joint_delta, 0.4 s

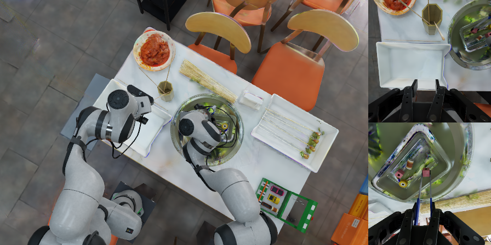R joints 18 42 29 -90 -59 130 -85, 619 162 126, 45 -12 -89, 30 95 2, 36. L joints 6 -21 14 -140 6 119 15, 400 431 279, -1 0 -100, 0 -100 0, 45. Camera 352 144 1475, 12 8 -99, 52 -85 0

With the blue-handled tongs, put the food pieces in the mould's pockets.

R489468518497542470458498
